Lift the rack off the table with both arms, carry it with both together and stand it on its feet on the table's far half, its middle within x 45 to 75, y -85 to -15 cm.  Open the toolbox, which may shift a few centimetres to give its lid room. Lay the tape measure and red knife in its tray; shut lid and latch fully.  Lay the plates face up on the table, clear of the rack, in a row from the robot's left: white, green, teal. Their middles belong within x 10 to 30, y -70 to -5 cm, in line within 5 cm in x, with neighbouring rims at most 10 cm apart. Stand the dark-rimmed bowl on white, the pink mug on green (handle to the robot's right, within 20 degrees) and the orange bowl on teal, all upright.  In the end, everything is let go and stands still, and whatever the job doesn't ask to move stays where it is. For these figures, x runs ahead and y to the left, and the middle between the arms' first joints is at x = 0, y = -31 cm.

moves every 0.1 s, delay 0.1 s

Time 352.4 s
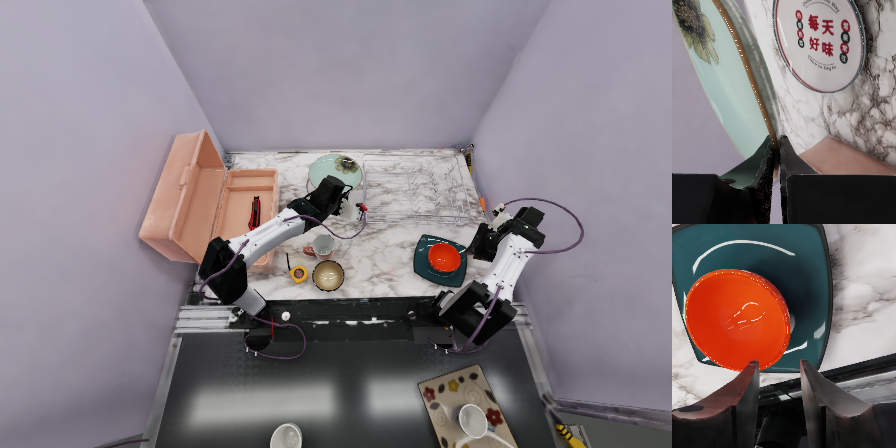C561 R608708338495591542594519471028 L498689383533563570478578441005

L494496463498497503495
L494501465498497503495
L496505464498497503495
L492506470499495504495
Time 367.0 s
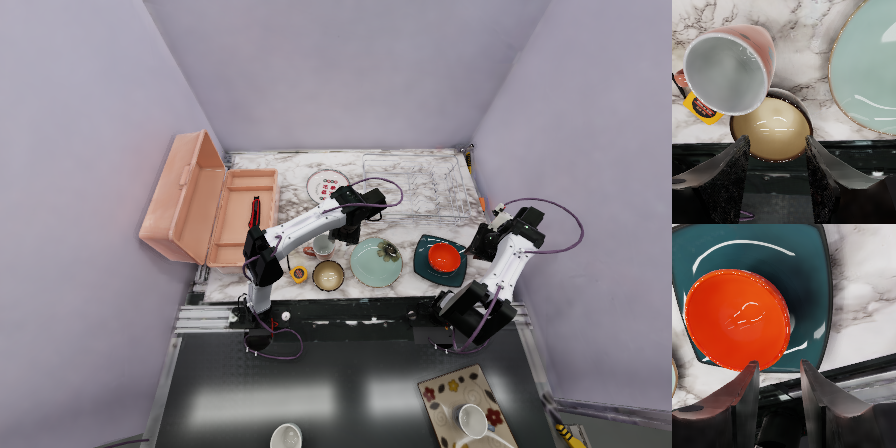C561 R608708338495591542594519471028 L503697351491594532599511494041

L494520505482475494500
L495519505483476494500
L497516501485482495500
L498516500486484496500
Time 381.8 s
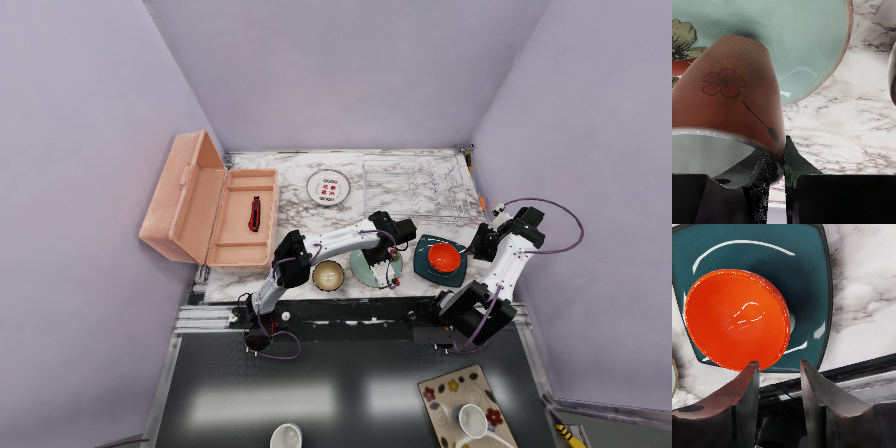C561 R608708338495591542594519471028 L527714334499600498407498463009

L503506494496504500492
L503505494497504500492
L504503494497504499492
L504503494497504498492
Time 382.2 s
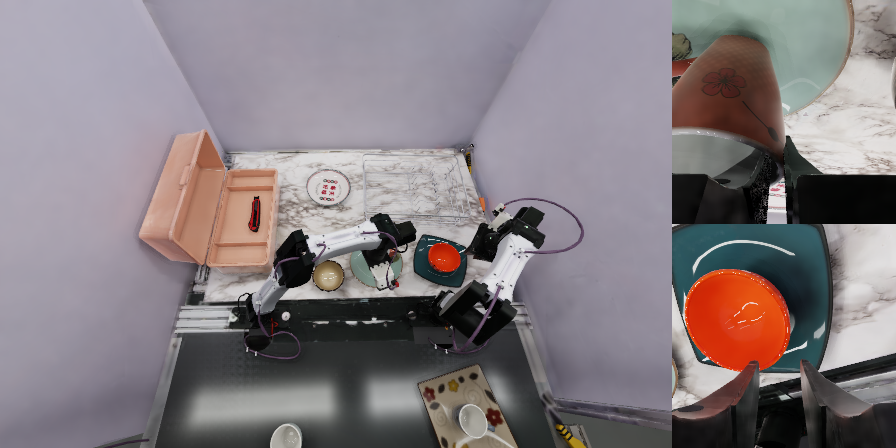C561 R608708338495591542594519471028 L527717333497600497407496463009

L503503494497504499492
L504504494497504498492
L504506494497503498492
L504506494497503498492
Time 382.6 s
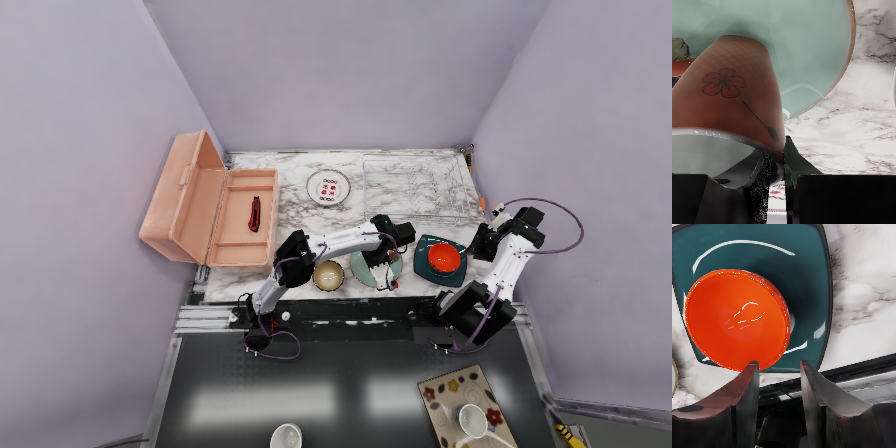C561 R608708338495591542594519471028 L527718333497600497407496463009

L504505494497504499492
L504505494497504499492
L504505494497503499492
L504505494497504499492
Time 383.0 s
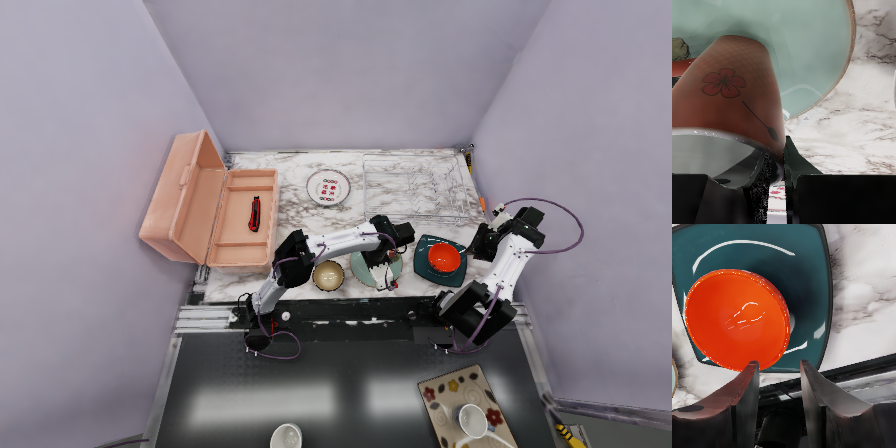C561 R608708338495591542594519471028 L526718333498600497407497463009

L504505494497504499492
L504505494497504499492
L504505495497503500492
L504505494497504500492
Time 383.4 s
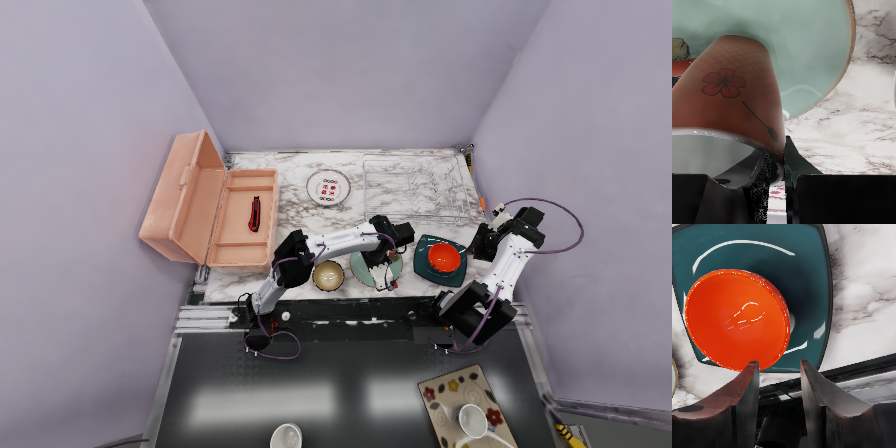C561 R608708338495591542594519471028 L526718333498600498407497463009

L504505494497504500492
L504505495497503500492
L504505495497503500492
L504505495497503500492
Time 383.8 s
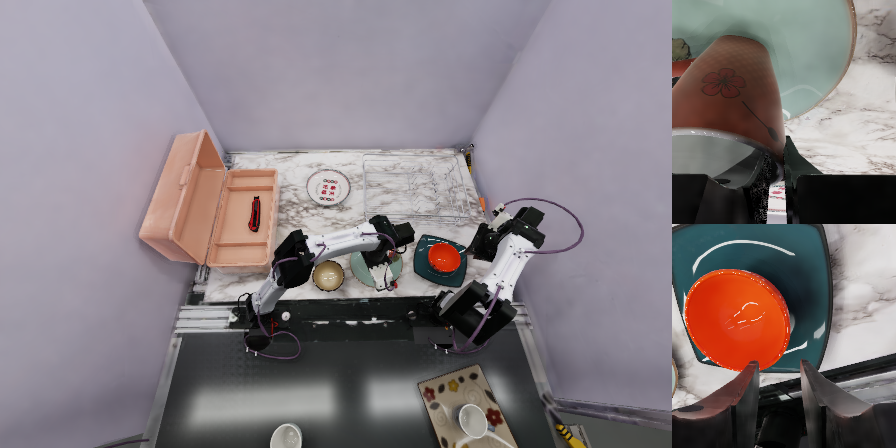C561 R608708338495591542594519471028 L527719333498600498407498464009

L503504495497502500492
L503504495497501500492
L502504495497501500492
L502504495
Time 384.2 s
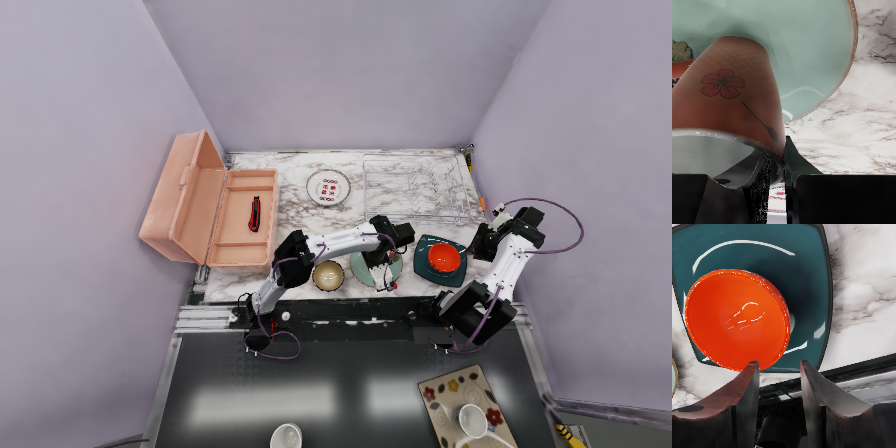C561 R608708338495591542594519471028 L527719333499600497406498466009

L502504495
L501505496
L500506498
L500506498
L501506497
L500506497497500500514
L500506497497500500506
L500506498497499500505
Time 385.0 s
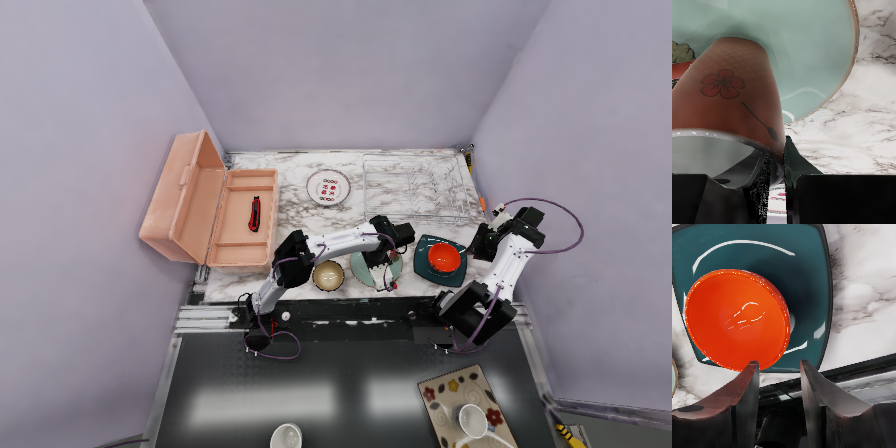C561 R608708338495591542594519471028 L528720332499600495406498467018

L496499500
L495493502
L494491503
L494491503
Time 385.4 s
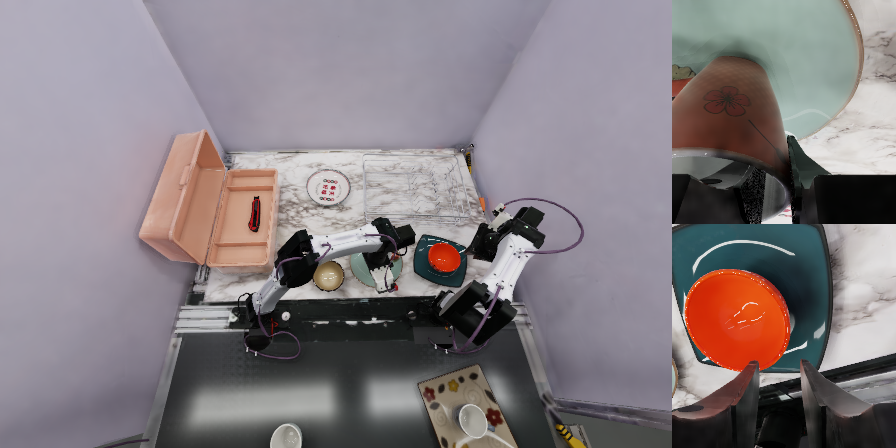C561 R608708338495591542594519471028 L528722332499600493406497467015

L495491503502499500509
L496491504503499500509
L496491504503499500507
L497491504
L497492503
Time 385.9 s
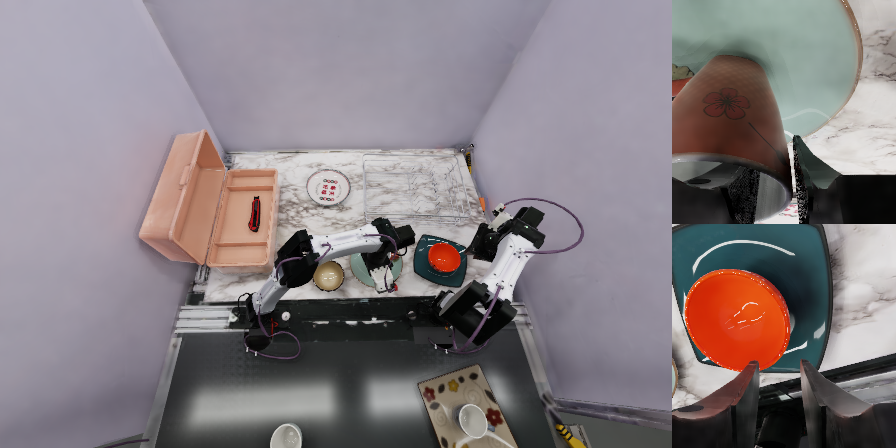C561 R608708338495591542594519471028 L528722332499600493406496467023

L498494501
L498496500500499500510
L498499500500499501510
L498501500499499501508
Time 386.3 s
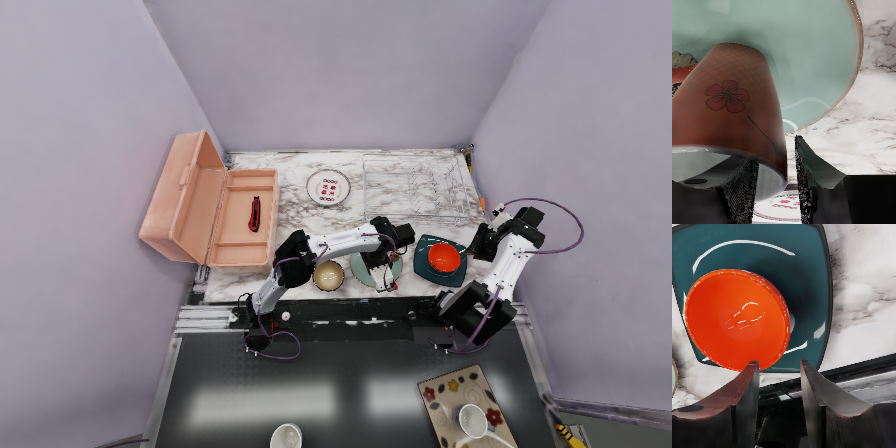C561 R608708338495591542594519471028 L528720332499600495406498467032

hold
hold
hold
L502500499
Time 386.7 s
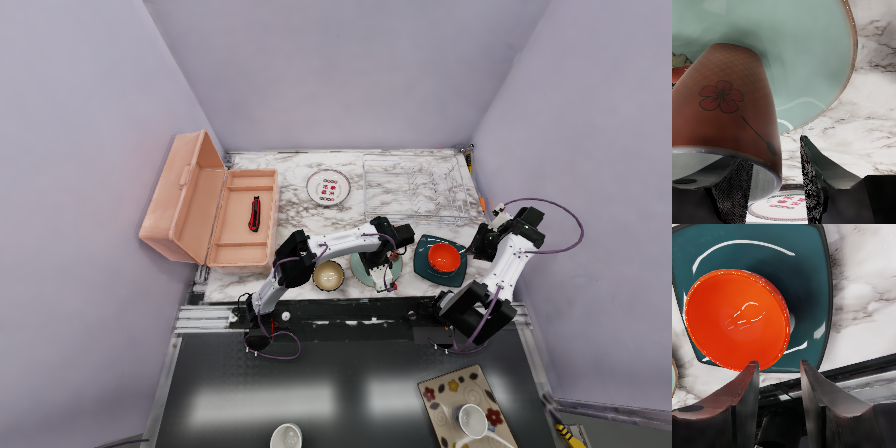C561 R608708338495591542594519471028 L527720332498600495406497467033

L502500500
L502495500
L502489500
L503482500
L503479500
L501478499500501499500
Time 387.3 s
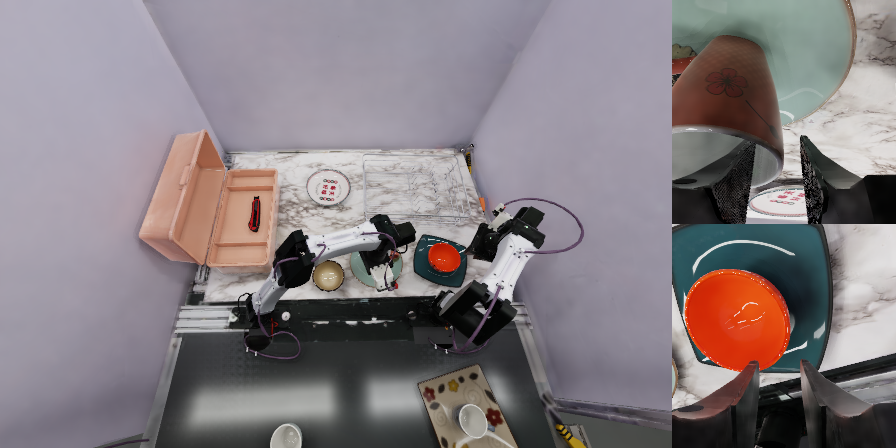C561 R608708338495591542594519471028 L528716333500600496406499466033

L499479498500501499500
L498477498501501497500
L499470499502500493500
L501473500503500493500
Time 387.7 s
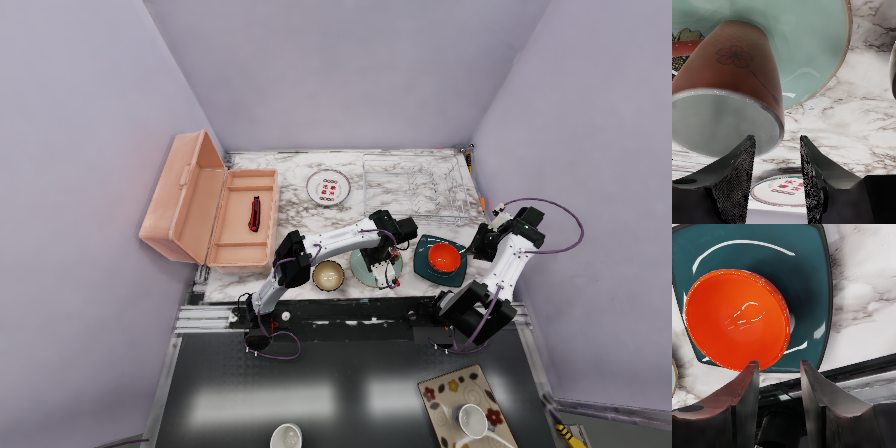C561 R608708338495591542594519471028 L528711332500600496406499466033

L502477500502501494500
L503486500501501496500
L503494501
L503496500
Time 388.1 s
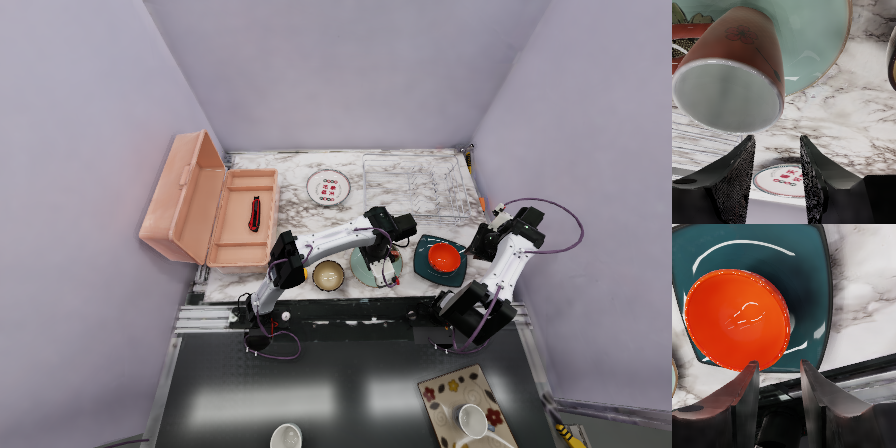C561 R608708338495591542594519471028 L527706332504600497406503466033

L503496500
L503496500
L502497500
L502498500
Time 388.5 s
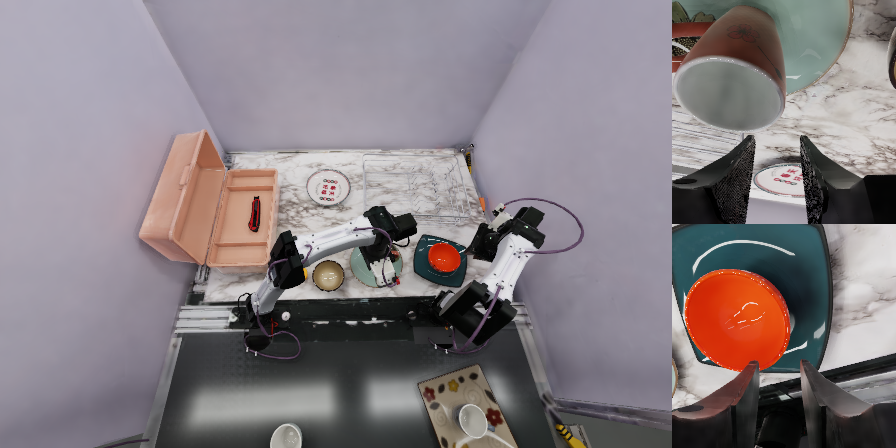C561 R608708338495591542594519471028 L528705332505600498406504466033

L502499500
hold
hold
hold
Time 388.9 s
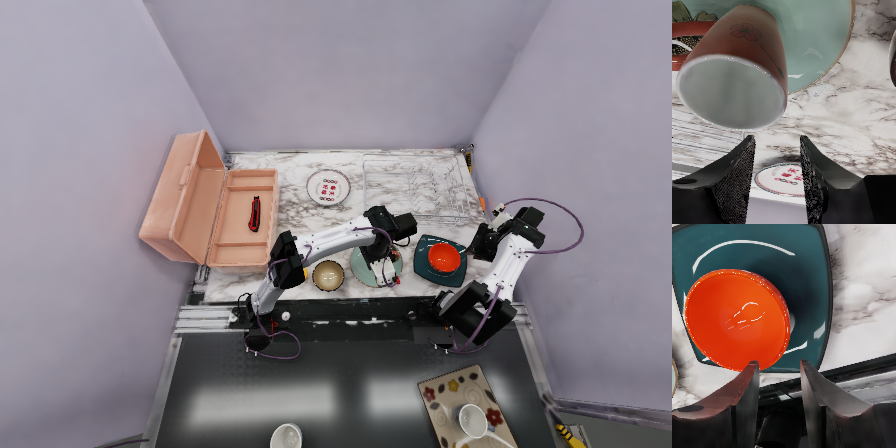C561 R608708338495591542594519471028 L528705332506600498406504466033

hold
L493497502500495499506
L485494505500489498506
L474490507500481498512
L464489510500475498508
R499486501 L459490513499470498513
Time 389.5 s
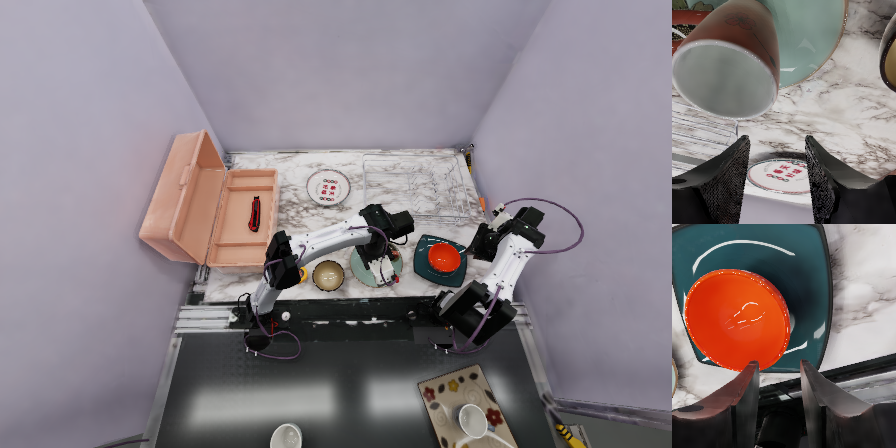C561 R608708338495591542594519471028 L525702333508600498409507460043

R499473501500499499500 L458492514499468499508
R492468509500492498500 L459494513498467499514
R484471516499485497500 L459495512498467499509
R473481519496478498500 L457498511498468500514
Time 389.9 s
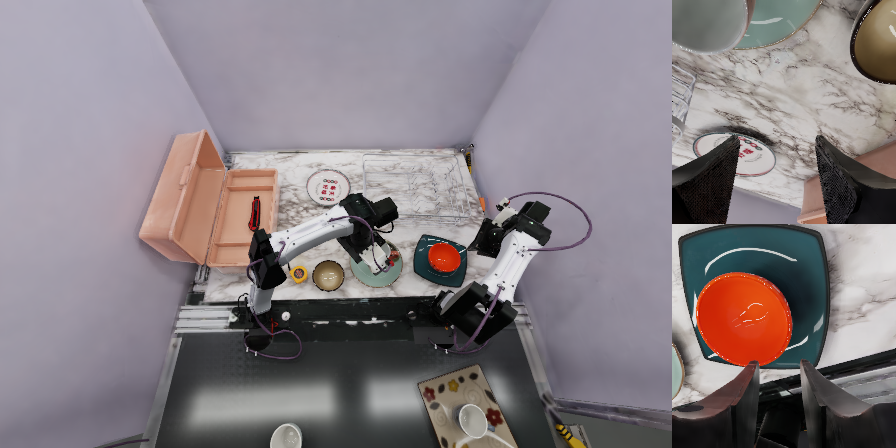C561 R608701340496590544595517474028 L515696337512599501423510437058

R469486519495475497500 L456500511498468500509
R470485518496474496500 L457503510498468500514
R470484517497474494500 L457506510497467500509
R469483516497474494505 L459508511498467500513
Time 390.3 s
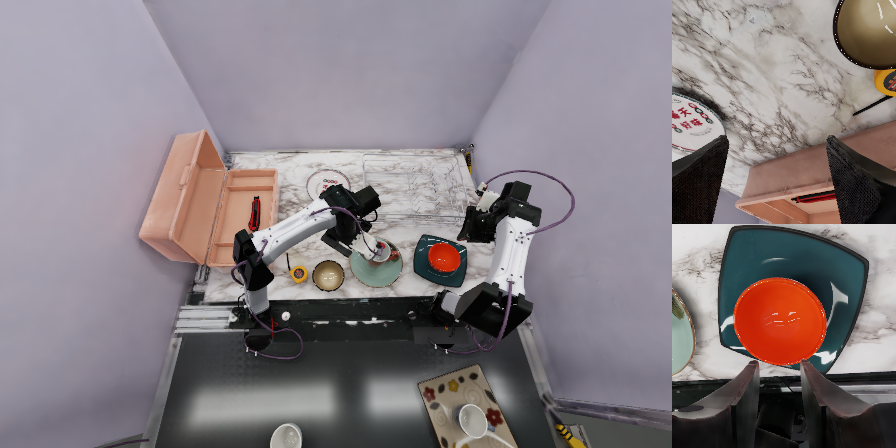C561 R597696347485591539599515503028 L503693342514599504447511416077

R467484515497474493505 L460510512498467499508
R466485513498473493505 L462513512499468499506
R465485511498473493500 L463516513499468498500
R464486508499473493500 L464522514499468498500
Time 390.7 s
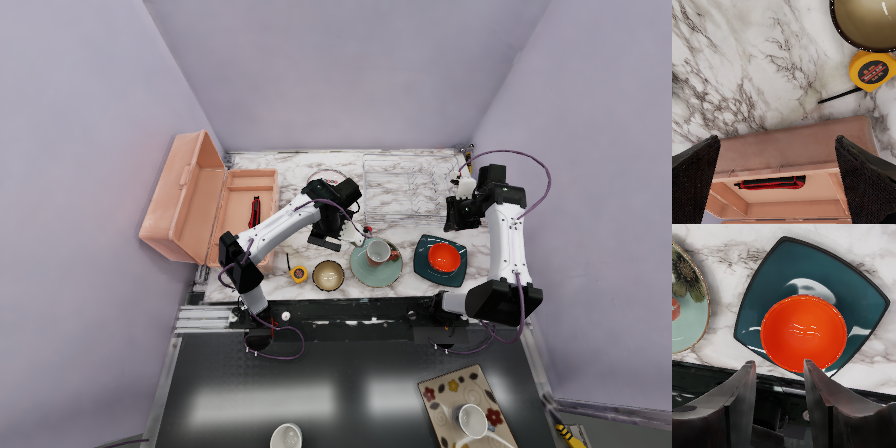C561 R585692352480592533595510531033 L491694346514599507474510404084

R463487507499474493500 L464527515500468498500
R463490504499474493500 L466533515500469498500
R463491503499475493500 L468537514500470497500
R474494501500481494500 L478530513501477497500
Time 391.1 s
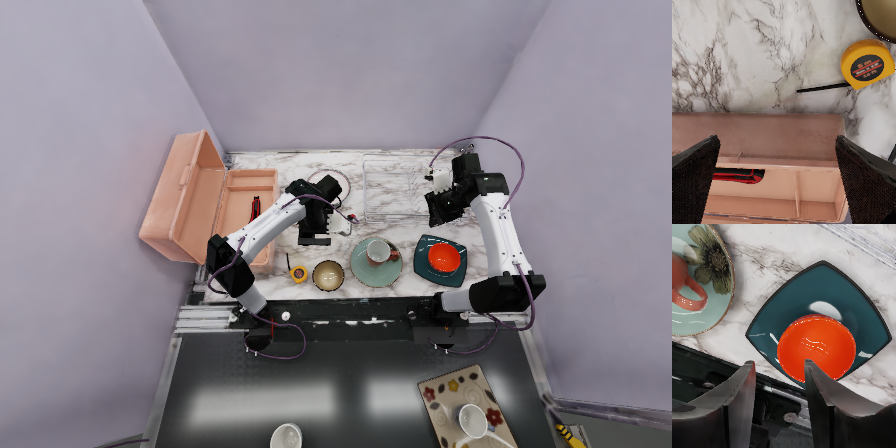C561 R574689354476593527585506553033 L481699350512599508499509400084

R475495500500482494505 L480532513502478497500
R475496499501482494505 L481534514502478497500
R476495500501483495500 L481534512502480497500
R469497498502480495500 L480535512501480498500
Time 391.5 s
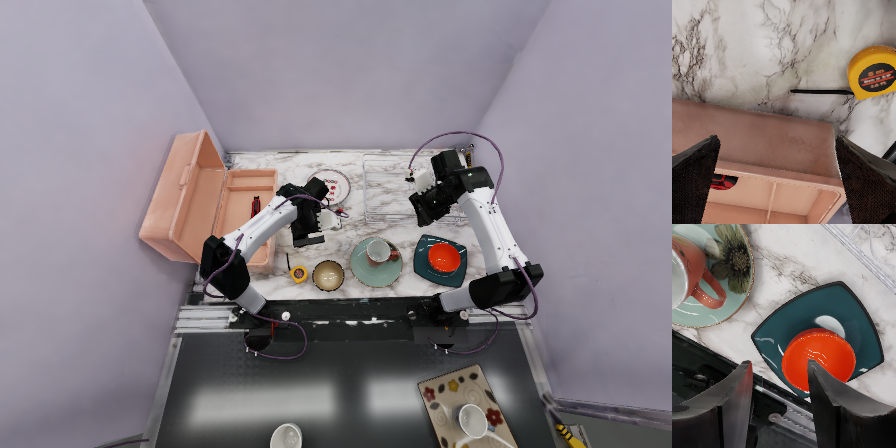C561 R565688354475594523573503569038 L473707353512599511519508402084

R466497496502478494500 L483533512502482497500
R460498493502475494500 L489525509502486498500
R456497492503473494500 L494518507502490498500
R471498494502481495500 L500510506502494498500
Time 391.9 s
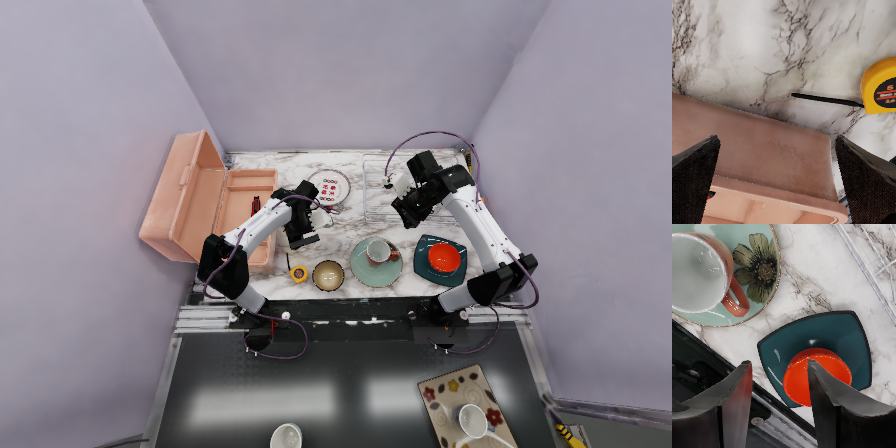C561 R552688352473595517552499586038 L467715356512598513534508406084

R473499492503482495500 L500509504501496499500
R471500490503481495500 L499509501500496500500
R476500492503483496500 L498509500500496500500
R470502489503481496500 L497508500500497500500
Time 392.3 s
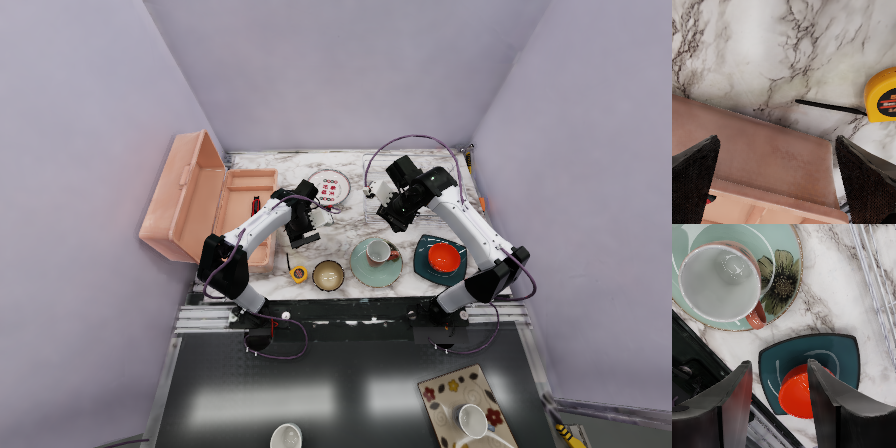C561 R544689349474595514537497593038 L468715357513598515535509407084

R469505488504480496500 L498506500
R473503491504483497500 L498502501
R468506488505481497500 L500500501
R468509488505481498500
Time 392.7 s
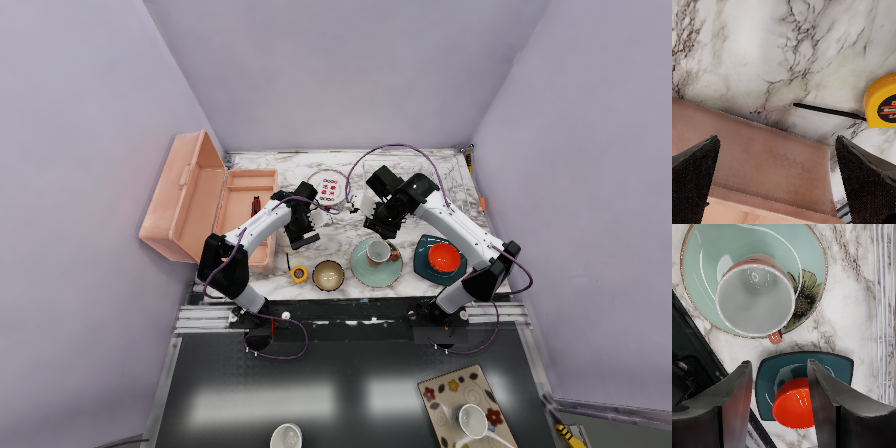C561 R534691343475596508515496599038 L468717357513598515538509408084

R472509490506483498500
R469514485505481498500
R470519482505481497500
R473520483504483497500
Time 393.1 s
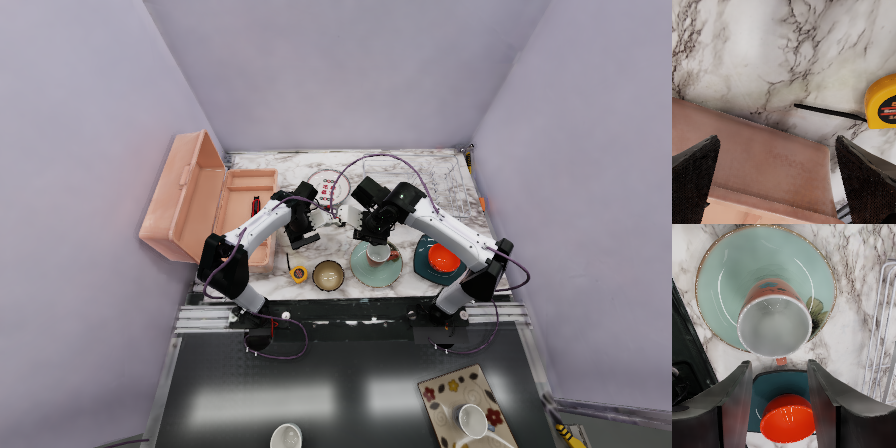C561 R526693338474596508498491600038 L468717357513598515538509408084

R472523481504482497500
R472524481505482497500
R473524481505482498500
R472526477505481498500
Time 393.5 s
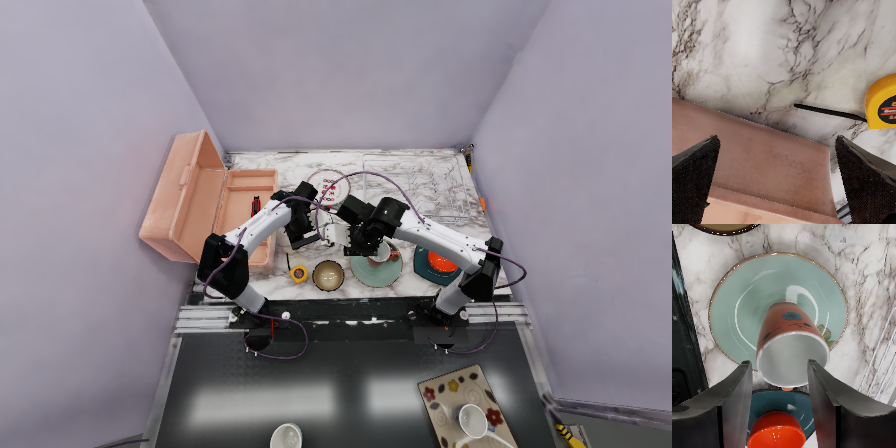C561 R520698332475597505481490598038 L468717357513598515538509408084

R473526476505481498500
R474526476506482499500
R474527475505482499500
R477527477505483499500
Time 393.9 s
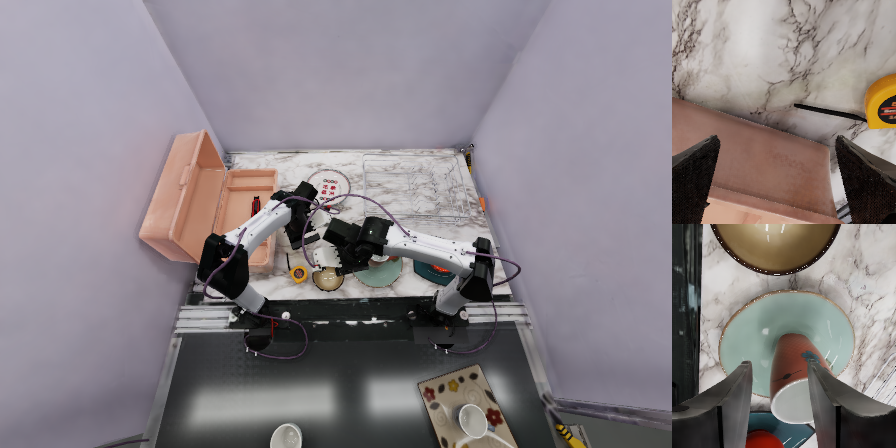C561 R512706322476597503461488591038 L468717357513598515538509408084

R480524481505485500500
R483521484505488500500
R488516489504491500500
R489513491504493500500
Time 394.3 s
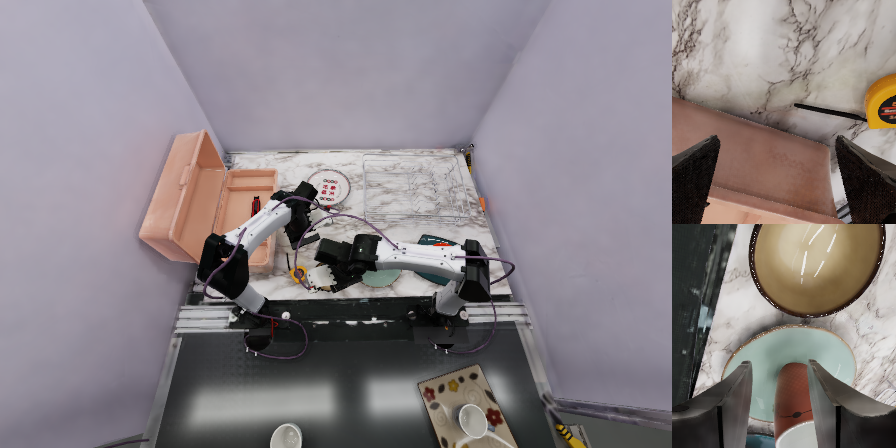C561 R508711316476597502450486585038 L468717357512598515538509408084

R492513493503493500500
R493513492503494499500
R495512492503494499500
R495511493502495499500
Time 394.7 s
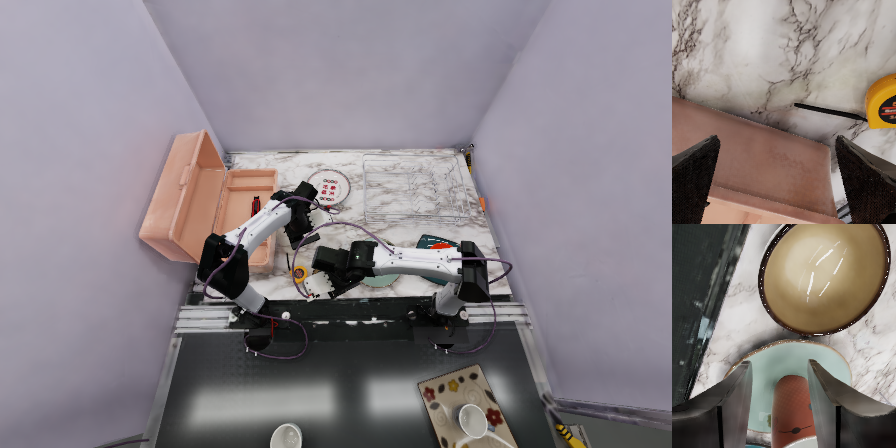C561 R505714314475597502445484582038 L468717357512598515538509408084

R496512493502495499500
R496512494502495499500
R496511494502495498500
R497509495502496498500
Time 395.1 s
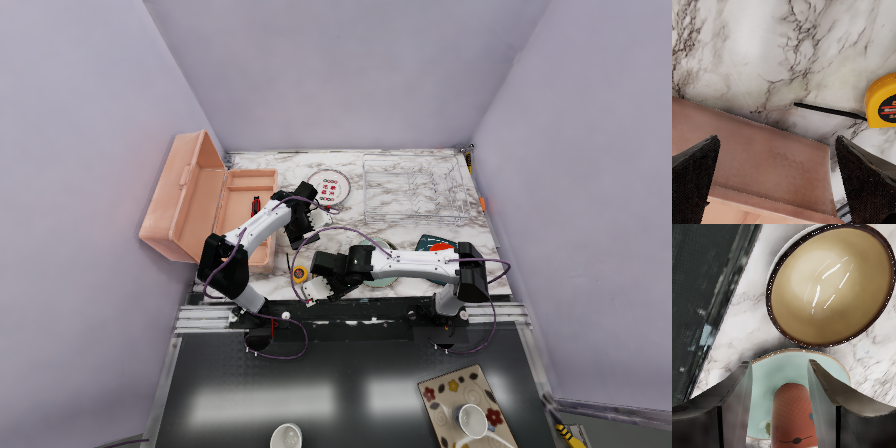C561 R504715312475597502442484580038 L467717357512598515538509408084

R498507498502497499500
R499505499
R499504500
R500504500
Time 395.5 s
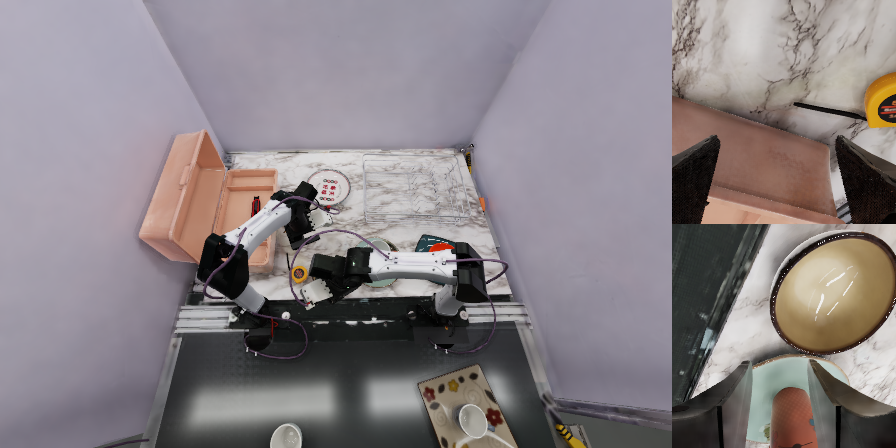C561 R504716311475597502441484579038 L467717357512598515538509408084

R501504499
R501503499
hold
hold
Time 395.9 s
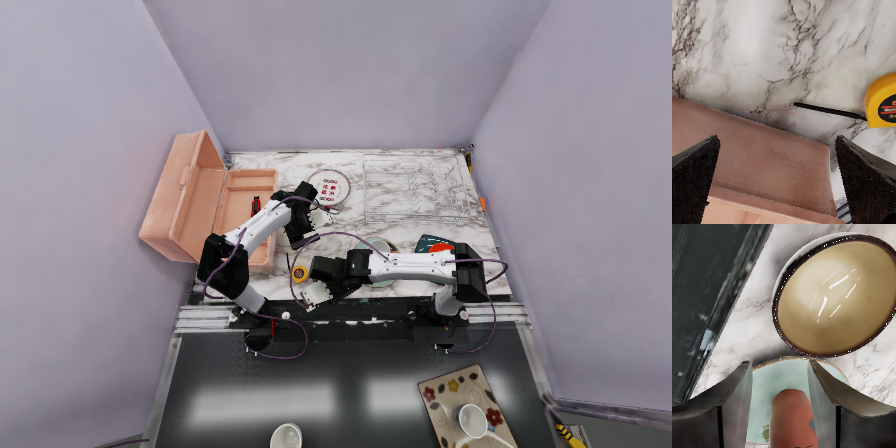C561 R504717311476597502440483578038 L467717357512598515538509408084

hold
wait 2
R497507499500501500505
R494514498500501500505
R492521498500501499505
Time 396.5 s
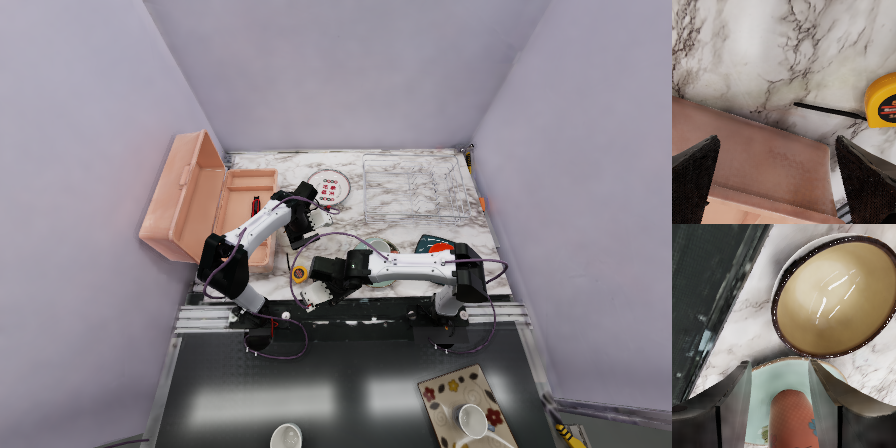C561 R503718311476597503439483578042 L467717357512598515538509408084

R491525498
R492523500
R493520501
R494512501
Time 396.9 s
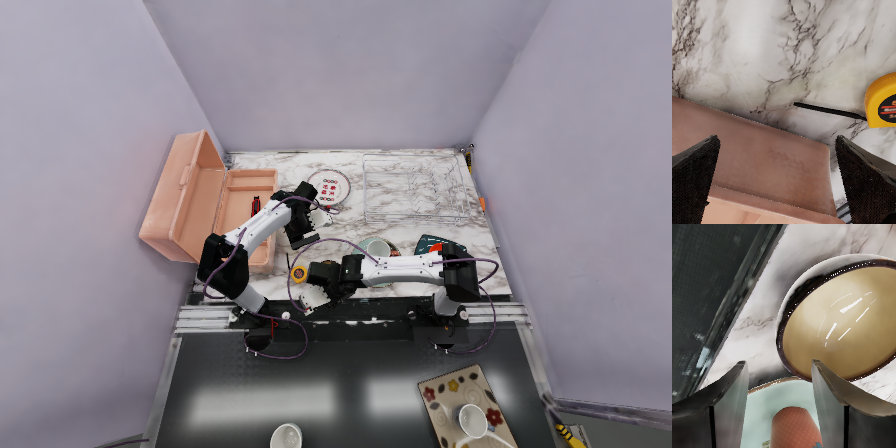C561 R502726311478598503439484577043 L467717357512598515538509408084

R494511502
R495510502
R497511502
R498510502
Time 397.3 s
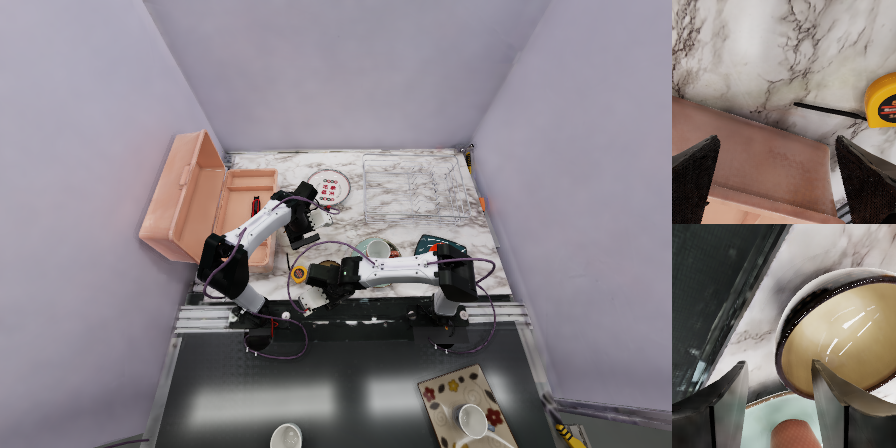C561 R501729311477597503439483577043 L467717357512598515538509408084

R498509503
R498509503
R498510503
R499509503
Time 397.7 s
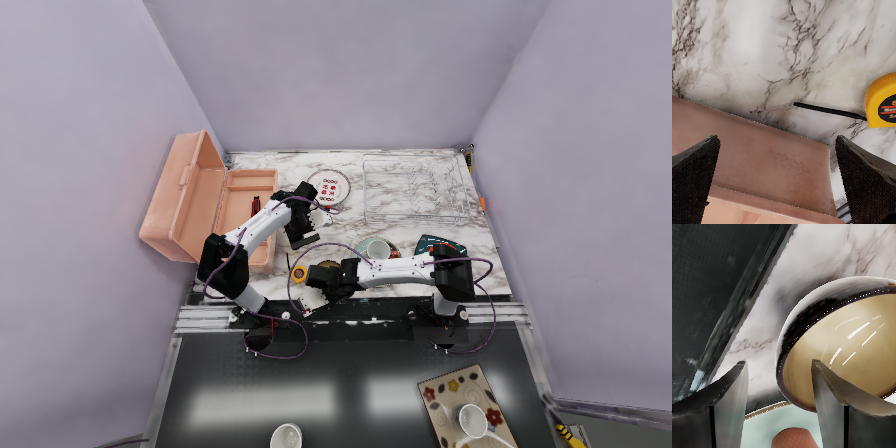C561 R500731311477597503439483577043 L467717357512598515538509408084

R499506503
R499503502
R499502502
R500502502
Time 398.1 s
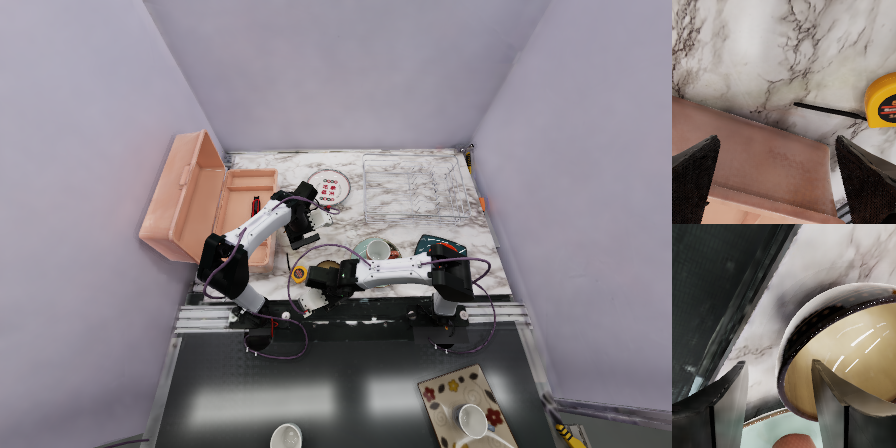C561 R500733311476597503439483577043 L467717357512598515538509408084

R501502502
R501501502
hold
hold
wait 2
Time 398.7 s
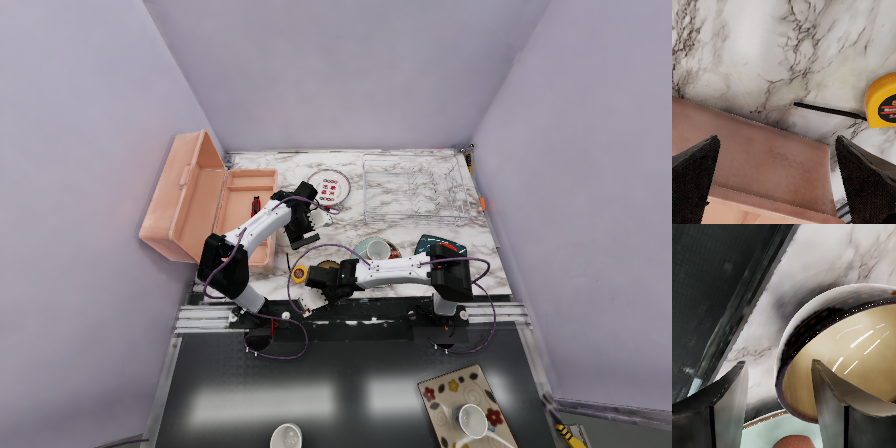C561 R500733311476597503439483577043 L467717357512598515538509408084

hold
hold
hold
R500500499500500500489
R500500499500500500489
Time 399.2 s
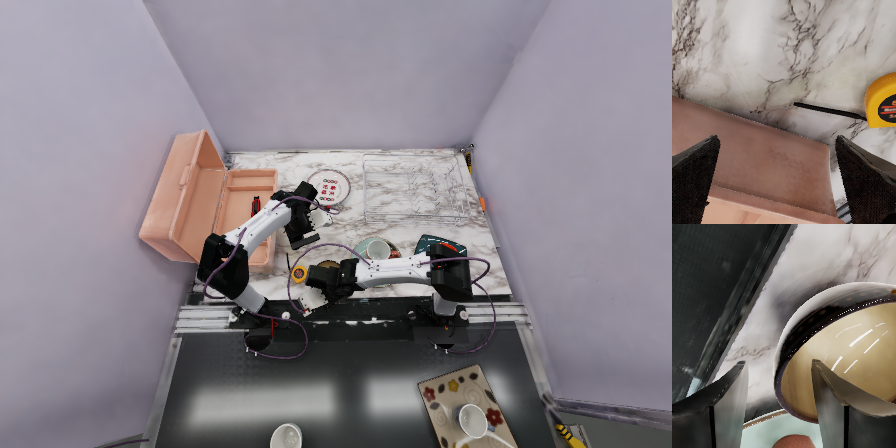C561 R500733311476597503439483578042 L467717357512598515538509408084

R500500499500500500491
hold
hold
hold
R500500499500500500485
